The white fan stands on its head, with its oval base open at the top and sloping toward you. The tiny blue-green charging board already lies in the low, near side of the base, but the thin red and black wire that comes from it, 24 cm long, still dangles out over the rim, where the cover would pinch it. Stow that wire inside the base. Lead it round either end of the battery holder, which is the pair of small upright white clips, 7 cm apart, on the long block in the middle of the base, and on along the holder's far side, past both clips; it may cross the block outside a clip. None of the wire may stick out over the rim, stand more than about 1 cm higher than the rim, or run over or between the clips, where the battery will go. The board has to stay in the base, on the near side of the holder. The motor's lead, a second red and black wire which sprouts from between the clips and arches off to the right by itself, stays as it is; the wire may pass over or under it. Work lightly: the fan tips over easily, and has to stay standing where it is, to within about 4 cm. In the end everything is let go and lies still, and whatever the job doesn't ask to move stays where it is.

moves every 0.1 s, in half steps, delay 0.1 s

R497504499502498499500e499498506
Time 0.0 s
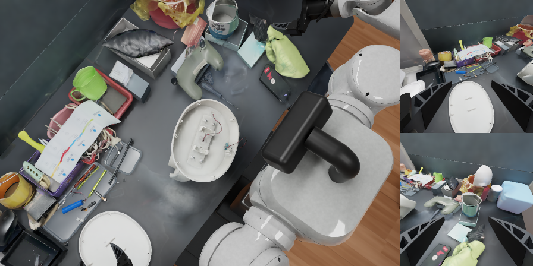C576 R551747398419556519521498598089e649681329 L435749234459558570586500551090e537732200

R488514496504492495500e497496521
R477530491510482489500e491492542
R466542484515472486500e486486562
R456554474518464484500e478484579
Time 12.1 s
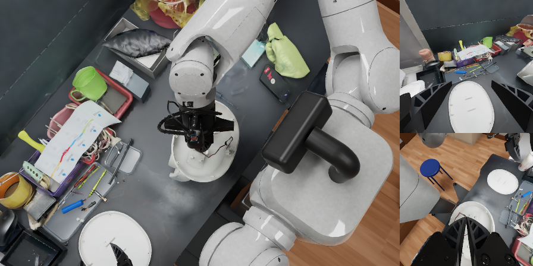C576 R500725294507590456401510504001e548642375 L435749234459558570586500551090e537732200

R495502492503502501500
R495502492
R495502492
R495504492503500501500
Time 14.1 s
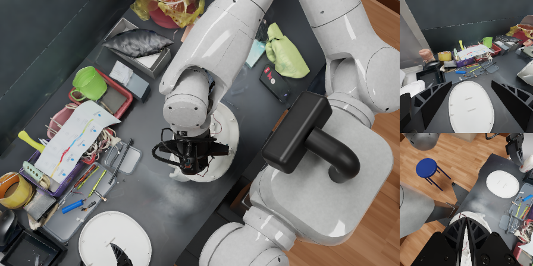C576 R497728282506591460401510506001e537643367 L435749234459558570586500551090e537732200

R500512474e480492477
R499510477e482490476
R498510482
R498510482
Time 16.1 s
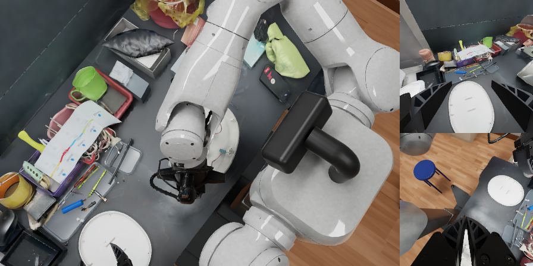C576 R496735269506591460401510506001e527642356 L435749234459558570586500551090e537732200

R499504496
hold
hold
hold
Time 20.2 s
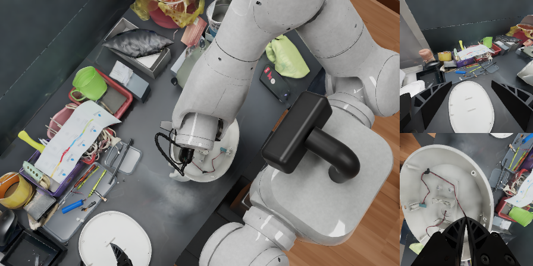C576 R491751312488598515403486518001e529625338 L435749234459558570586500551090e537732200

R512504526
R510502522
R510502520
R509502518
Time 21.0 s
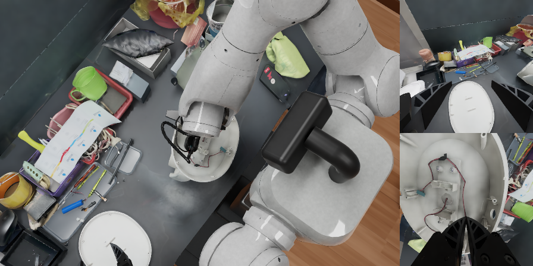C576 R494753319488598516403486518001e531624340 L435749234459558570586500551090e537732200

R505500511
R504500509
R507500510
R507500510
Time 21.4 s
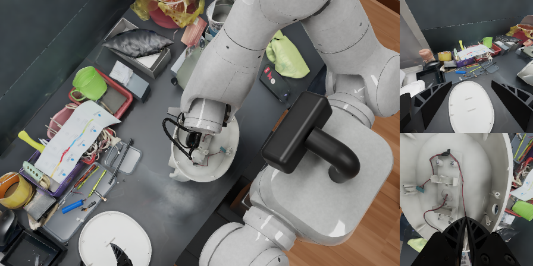C576 R495753321488598516403485518001e532624341 L435749234459558570586500551090e537732200

R507502510
R505502508
R505500508
R505500508
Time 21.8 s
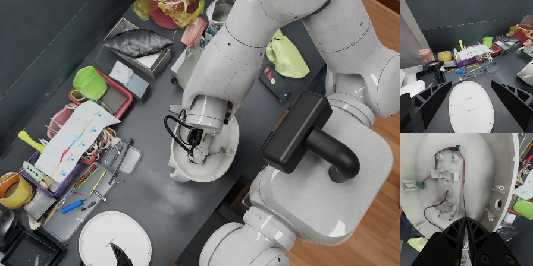C576 R496753323488598516403486518001e533623342 L435749234459558570586500551090e537732200

R507500510
R507500510
R504500507
hold
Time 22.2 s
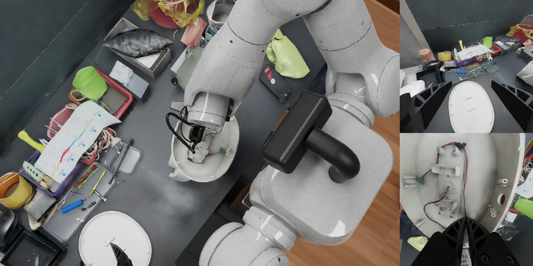C576 R496753325488598516403486518001e534623343 L435749234459558570586500551090e537732200

hold
hold
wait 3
R500500500500500500516
R500500500500500500516
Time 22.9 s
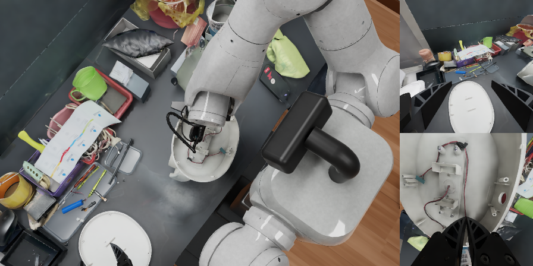C576 R497753325488598516403486518002e534623343 L435749234459558570586500551090e537732200

R500500500500500500512
hold
hold
hold
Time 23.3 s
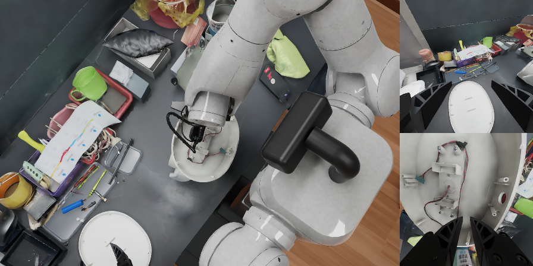C576 R497753325488598516403486518016e534623343 L435749234459558570586500551090e537732200

hold
R506474494
R514446488
R506422487
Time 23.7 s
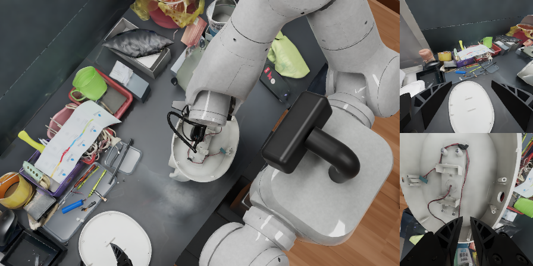C576 R498750324489598516403486518016e537621343 L435749234459558570586500551090e537732200

R500412488
R465412501
R438416512
R412426522
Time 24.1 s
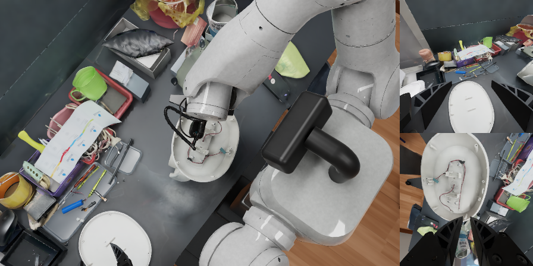C576 R496734324490598516402487518016e547613341 L435749234459558570586500551090e537732200

R405436526e490504499
R440464518e489506505
R479490504
hold
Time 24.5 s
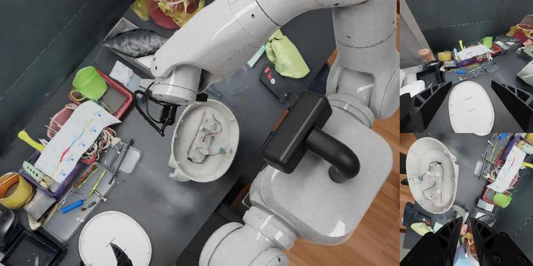C576 R482723328488598516403485518016e548613341 L435749234459558570586500551090e537732200

hold
hold
hold
hold
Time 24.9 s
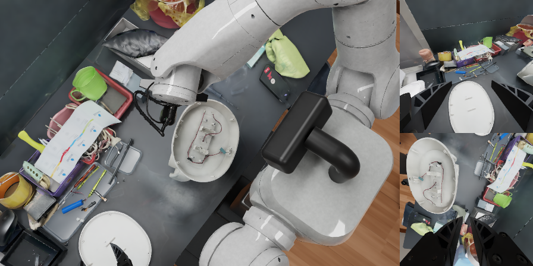C576 R482723327488598516403485518016e547613341 L435749234459558570586500551090e537732200

hold
hold
hold
hold
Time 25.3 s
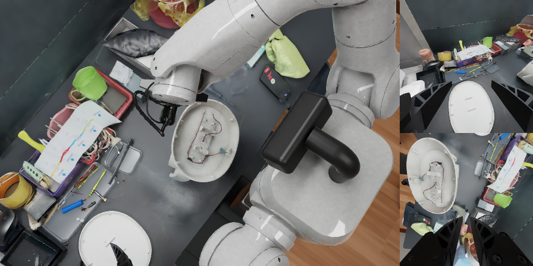C576 R482723327488598516403486518016e547613341 L435749234459558570586500551090e537732200

hold
hold
hold
hold
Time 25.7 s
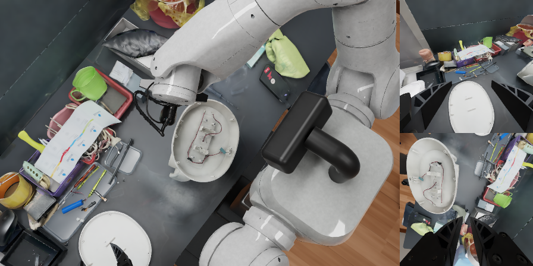C576 R482723327488598516403486518016e547613341 L435749234459558570586500551090e537732200

done
